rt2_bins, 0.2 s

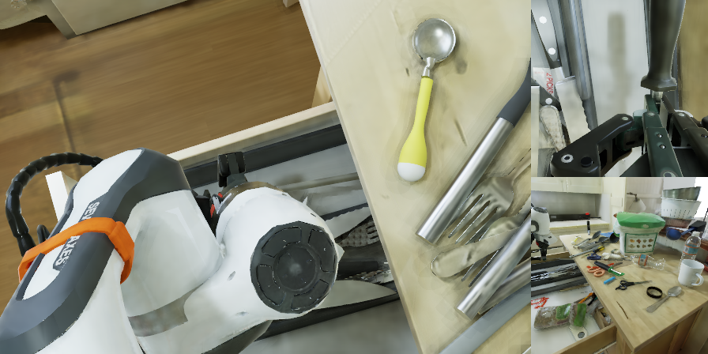R 452 296 -86, -2 32 -95, 40 87 29, 9. Camera 434 189 766, 8 12 -99, 84 -55 0

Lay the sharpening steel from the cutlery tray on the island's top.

0 128 128 128 128 128 128 254
